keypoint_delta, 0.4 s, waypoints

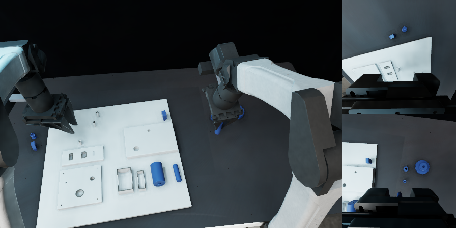R 136 620 487, -9 93 36, 97 0 23, 13. L -269 613 479, 10 100 -1, 7 0 100, 27. Camera 707, 0 76 65, 100 0 0

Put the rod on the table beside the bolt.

R536516493521498509495498499 L501499500500500500500500500
